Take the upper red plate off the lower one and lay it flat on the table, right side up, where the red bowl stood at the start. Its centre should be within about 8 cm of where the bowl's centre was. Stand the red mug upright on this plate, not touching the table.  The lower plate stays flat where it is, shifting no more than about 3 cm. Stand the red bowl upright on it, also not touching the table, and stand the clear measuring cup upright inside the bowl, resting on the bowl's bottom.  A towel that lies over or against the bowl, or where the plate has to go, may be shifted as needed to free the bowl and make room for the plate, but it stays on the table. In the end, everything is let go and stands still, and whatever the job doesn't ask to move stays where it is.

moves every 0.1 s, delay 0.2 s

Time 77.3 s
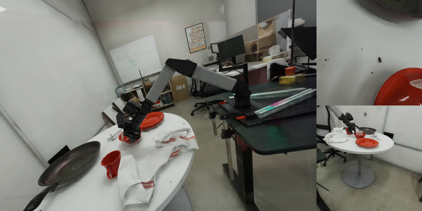C517 R427591392424565498469465588044

R489505505
R489502505499500503500
R490501505499500503500
R490501505
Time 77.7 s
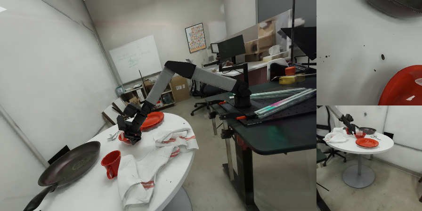C517 R427593392424565498468465588044

R494502505
R497502505
R498502504
R499501502
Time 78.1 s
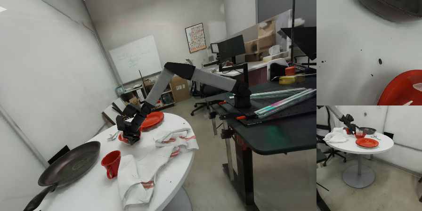C517 R425593392423564499469465588044

hold
R499499498
R500499498
hold
